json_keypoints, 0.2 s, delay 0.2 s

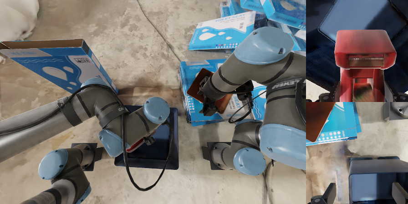R 252 -220 497, -7 0 -100, -99 7 7, 87. L 125 59 380, -17 22 -96, -80 -60 0, 69. Camera 95 -2 968, 33 -1 -94, -1 -100 0
{"right": {"points": [260.7, -220.0, 616.9, 305.6, -224.0, 493.5, 199.0, -216.2, 501.0]}, "left": {"points": [145.2, 32.3, 495.3, 90.0, 32.0, 379.9, 160.7, 85.2, 379.9]}}

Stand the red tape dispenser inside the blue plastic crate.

{"right": {"points": [260.7, -220.0, 616.9, 305.8, -224.1, 493.4, 198.7, -216.3, 500.9]}, "left": {"points": [159.1, 2.7, 394.2, 120.2, 14.8, 278.9, 158.2, 43.5, 278.9]}}
